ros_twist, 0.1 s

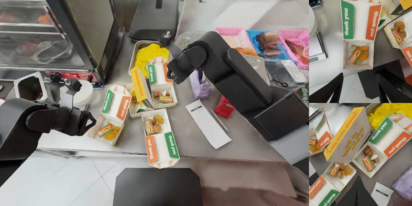R 540 -27 221, 23 42 -88, 76 -64 -10, 0. L 388 244 189, 32 -22 -92, -34 -94 10, 55. Base. Camera 220 27 595, 49 0 -87, 0 -100 0

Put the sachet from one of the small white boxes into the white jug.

right_twist: {linear: {x: 0.000, y: 0.000, z: 0.000}, angular: {x: 0.00, y: 0.00, z: 0.00}}
right_gripper: {position: 0.000}
left_twist: {linear: {x: 0.000, y: 0.000, z: 0.000}, angular: {x: 0.00, y: 0.00, z: 0.00}}
left_gripper: {position: 0.055}
cmd_vel: {linear: {x: 0.047, y: -0.018}, angular: {z: 0.00}}
